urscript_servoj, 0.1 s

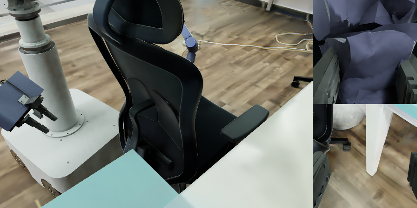R joints 9 26 3 -138 17 55 63, 374 -299 875, 63 34 -70, 48 -88 1, 41. L joints 21 56 -36 -62 -101 41 89, 411 360 552, 19 -66 -73, -96 -27 0, 24. Camera 906 -510 1353, -46 62 -64, 80 60 0
servoj([0.1593, 0.4540, 0.0540, -2.4005, 0.2981, 0.9581, 1.0942]) # right
rq_move(129) # right
servoj([0.3700, 0.9708, -0.6202, -1.0845, -1.7660, 0.7217, 1.5455]) # left
rq_move(179) # left

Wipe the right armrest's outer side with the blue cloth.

rq_move(127) # right
servoj([0.3675, 0.9901, -0.6262, -1.0475, -1.7803, 0.7297, 1.5755]) # left
rq_move(255) # left
